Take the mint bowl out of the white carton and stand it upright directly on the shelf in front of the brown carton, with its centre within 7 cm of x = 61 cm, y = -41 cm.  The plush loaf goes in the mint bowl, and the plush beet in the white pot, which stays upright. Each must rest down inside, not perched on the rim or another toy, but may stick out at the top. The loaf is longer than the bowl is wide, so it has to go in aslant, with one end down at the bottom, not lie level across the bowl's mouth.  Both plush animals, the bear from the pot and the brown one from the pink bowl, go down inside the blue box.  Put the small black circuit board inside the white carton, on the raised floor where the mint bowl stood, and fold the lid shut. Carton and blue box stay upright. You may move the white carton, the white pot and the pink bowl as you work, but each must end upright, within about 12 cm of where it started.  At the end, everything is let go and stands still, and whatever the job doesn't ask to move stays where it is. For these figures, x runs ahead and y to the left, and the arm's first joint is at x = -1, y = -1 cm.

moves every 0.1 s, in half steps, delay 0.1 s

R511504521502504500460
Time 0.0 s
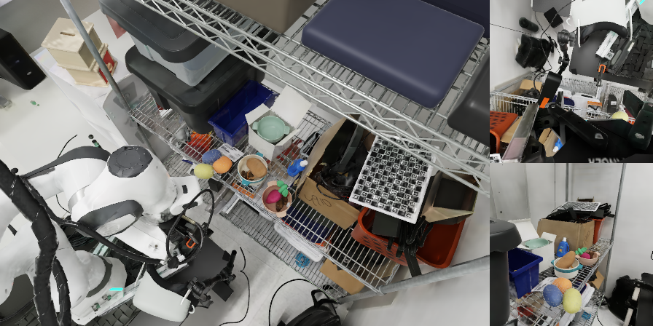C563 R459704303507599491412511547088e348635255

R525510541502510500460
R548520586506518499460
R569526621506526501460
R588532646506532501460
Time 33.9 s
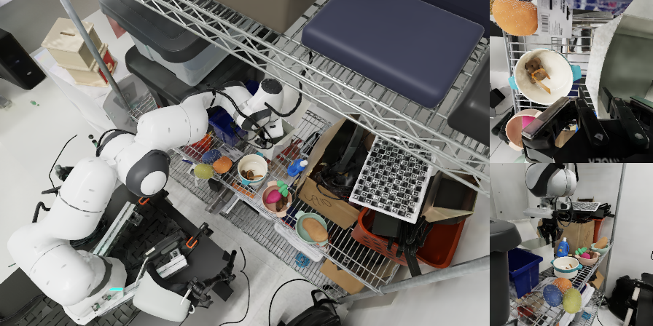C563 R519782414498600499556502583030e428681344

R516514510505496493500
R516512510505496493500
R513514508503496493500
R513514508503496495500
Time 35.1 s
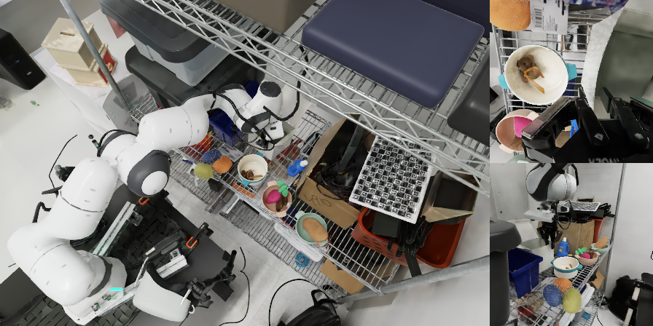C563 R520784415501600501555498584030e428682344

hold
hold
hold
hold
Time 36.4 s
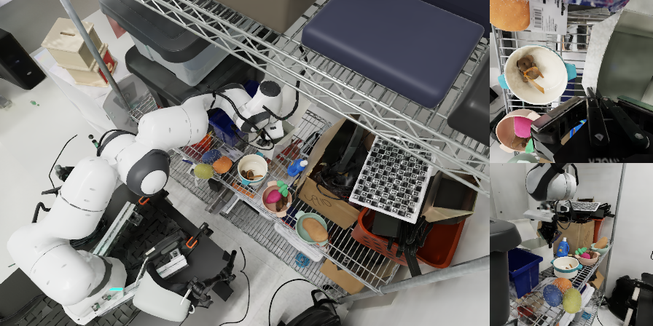C563 R521784415502600501556498583004e428682345

R498500476498556502500
R496500472498560500497
R491500471498560500497
R489500471498552500497
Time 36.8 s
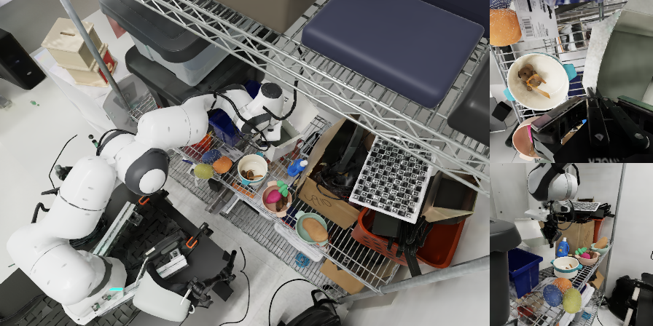C563 R522784413502600501574498567004e428681345

R490500473500546502497
R490500477500534502497
R491500481500526502497
R490500485500516500497
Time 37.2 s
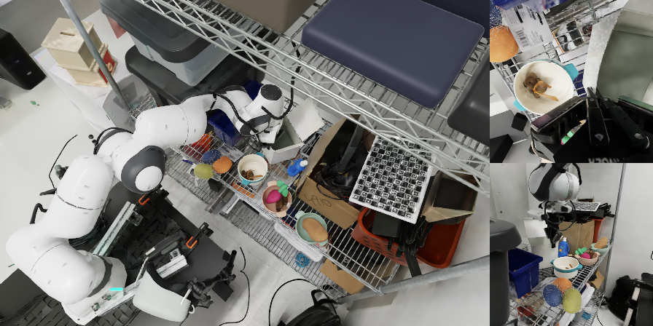C563 R521784411502600500585498552004e426680345

R490500489500510500497
R491500491500508500497
R491500491500506500497
R491500493
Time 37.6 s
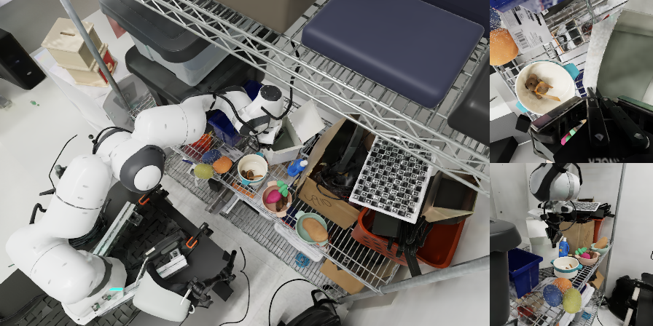C563 R521784410502600500588498548004e426679345

R493500493
R493500495
R495500497
R496500499
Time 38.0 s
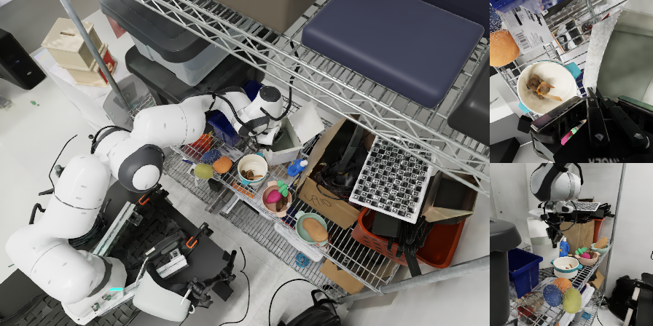C563 R521784409502600500589498546004e425678345

hold
hold
hold
hold
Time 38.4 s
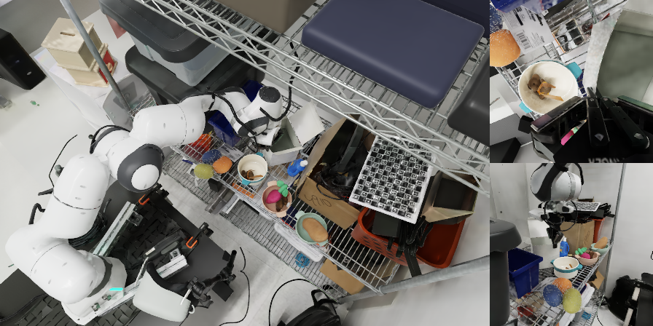C563 R520784409502600500589498546004e425677345

R500500502500500500535
R500498502500500500535
R498476500500498500533
R496450499500496500522
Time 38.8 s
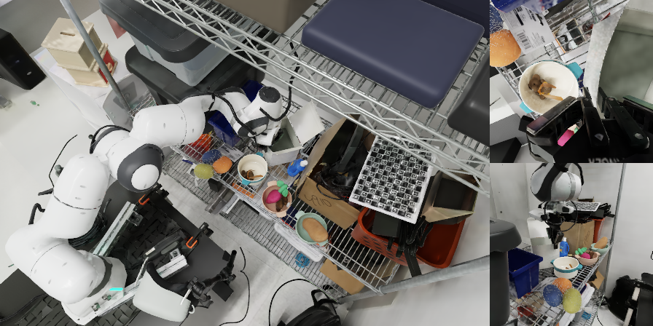C563 R520784409502600500589498546021e425677345

R486442490498474502513
R476442477497450505500
R462460463495428507500
R450476455495416509500
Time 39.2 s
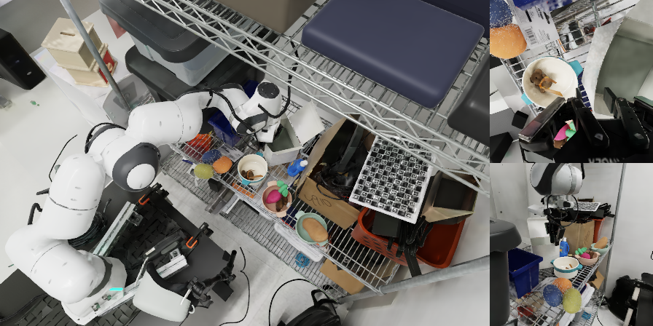C563 R519778408502600500582498557039e424673344

R446488452496408511500
R450494451498406510500
R457500456501404508500
R465506459503404508500
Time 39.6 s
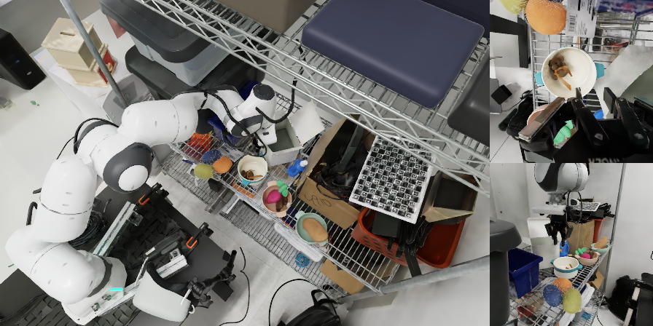C563 R511778403497600497549504587039e422665341

R472514462503404508500
R477520467503404508500
R485528472505408507500
R492532477507412507500
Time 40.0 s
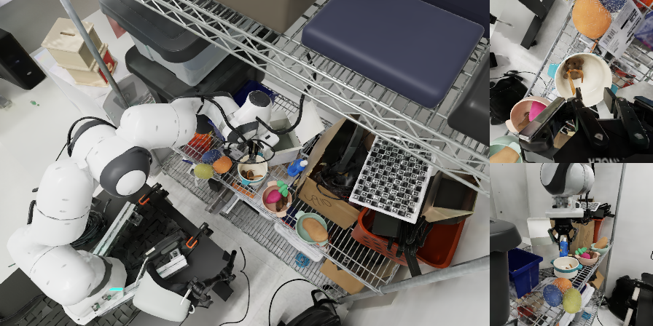C563 R504781398493600495503505600039e422661337

R499530480507424505500
R505526483507434503500
R510518486504450501500
R513514490504460501500
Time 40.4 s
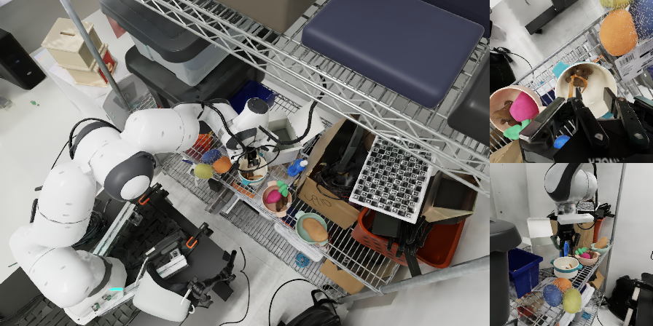C563 R500787395490599495466502594039e424661335

R515508492504474499500
R517504493504482497500
R521500493502490498500
R521498495502492498500
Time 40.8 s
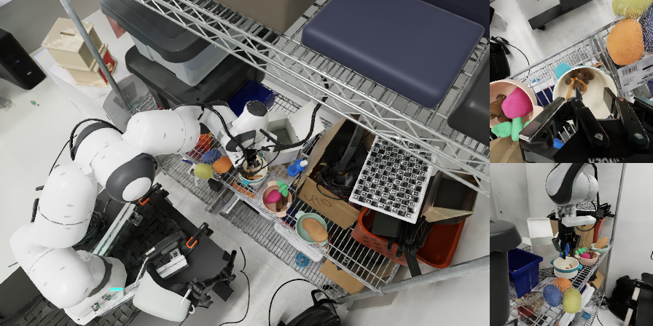C563 R499788394489599494455500589039e425661335

R524496496501494496500
R524496496501496496500
R524496496
R520496497
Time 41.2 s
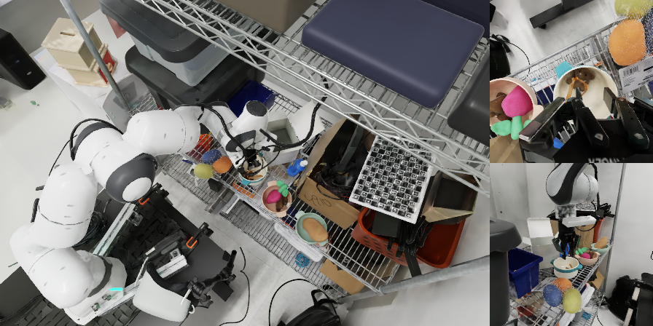C563 R499789394490599494453500588039e425661335

R516496498
R510496500
R505498505
R501498506
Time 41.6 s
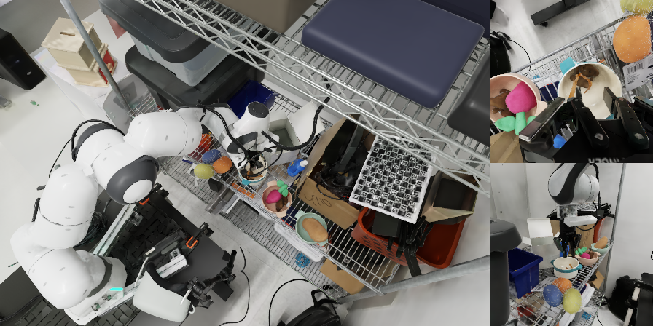C563 R501788393491599495453500588039e426661334

R501500504
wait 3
R491526495495500509500
R483548493491502518500
R478570491488502524500
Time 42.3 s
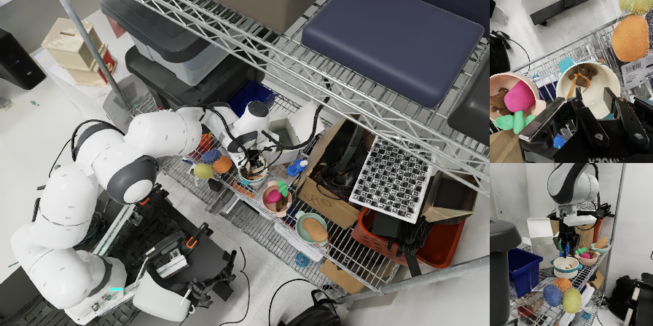C563 R501788393490599494452500588039e426662334

R483582497488502526500
R490580502491502520500
R495572507494502515500
R493564507498502510500
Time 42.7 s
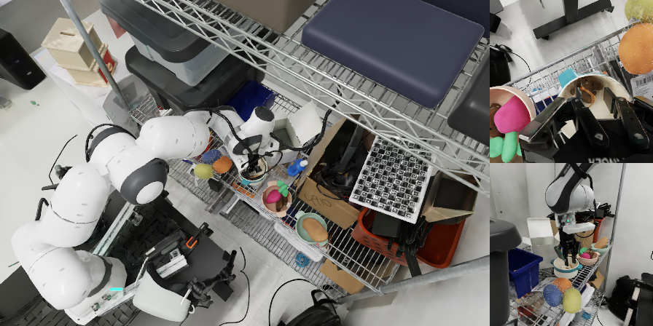C563 R498798391481597488452501588039e430670336

R491556507499502508500
R486546504501504506500
R486538502503504506500
R489526506
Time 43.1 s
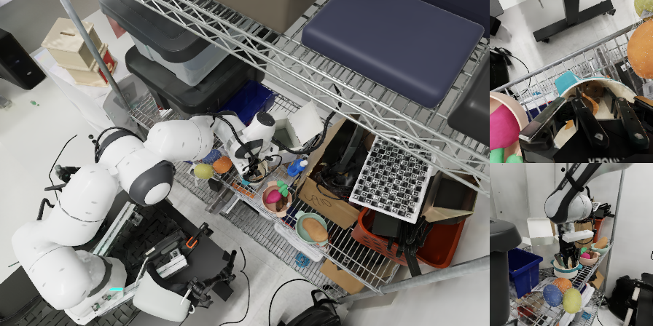C563 R497806390479597486452502588039e432676338

R493518507
R495512509
R496510511
R496510511
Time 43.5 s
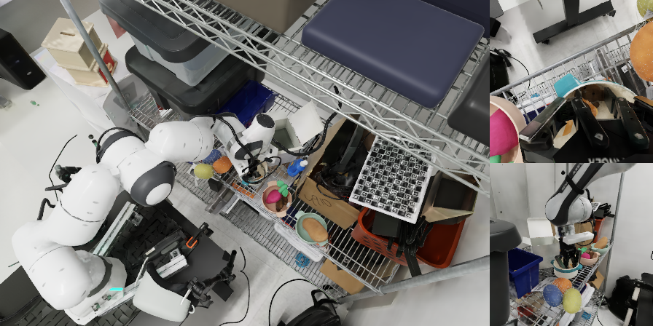C563 R496808390478597486452502588039e432676338

R496510511
R497508509
R499508504
R500504502
